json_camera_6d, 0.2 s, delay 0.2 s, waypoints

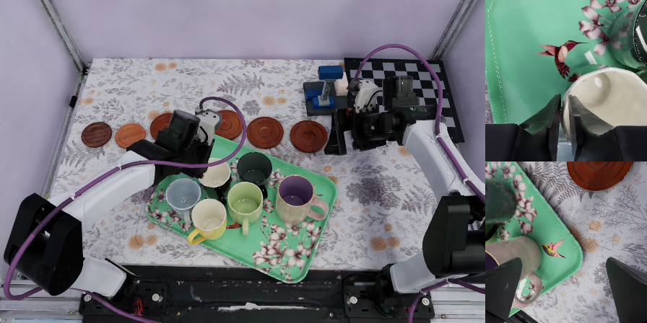R 241 -40 937, -48 1 88, 86 -18 47, 89. L -100 9 970, 35 -7 93, 86 42 -29, 7. Camera 948, -2 -51 -86
{"right": {"position": [0.241, -0.040, 0.937], "rotation": [-0.162, -0.983, -0.082, 0.863, -0.181, 0.472], "gripper": 0.089}, "left": {"position": [-0.100, 0.009, 0.970], "rotation": [0.370, -0.905, -0.207, 0.861, 0.418, -0.288], "gripper": 0.007}}

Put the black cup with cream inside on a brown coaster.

{"right": {"position": [0.241, -0.041, 0.937], "rotation": [-0.162, -0.983, -0.083, 0.863, -0.182, 0.472], "gripper": 0.089}, "left": {"position": [-0.110, -0.021, 0.953], "rotation": [0.374, -0.905, -0.203, 0.858, 0.421, -0.296], "gripper": 0.000}}
